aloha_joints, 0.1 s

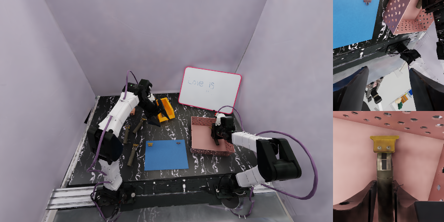R joints 3 85 34 1 -1 -1, 333 -290 21, 65 4 -76, 7 -100 0, 22. L joints -23 109 114 -79 33 -42, 306 61 240, 1 -59 -81, 27 -78 57, 59. Camera -124 68 826, 64 -4 -76, -5 -100 1
[-0.397, 1.908, 1.987, -1.384, 0.571, -0.741, 0.69, 0.044, 1.483, 0.595, 0.020, -0.024, -0.014, 0.25]

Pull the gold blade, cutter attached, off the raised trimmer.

[-0.416, 1.908, 1.965, -1.369, 0.565, -0.747, 0.69, 0.045, 1.478, 0.596, -0.002, -0.023, -0.012, 0.00]
